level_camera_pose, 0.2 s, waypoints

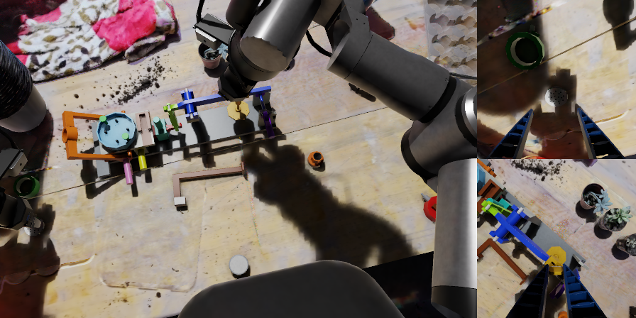R -1 679 365, -23 96 16, 56 0 83, 19. L -431 786 125, 0 100 0, 99 0 -16, 60. Camera 841, 0 95 31, 100 0 0
R500670341477596516556500583019 L392697281500600500599500484060

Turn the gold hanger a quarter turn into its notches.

R500670341474596512543501590000
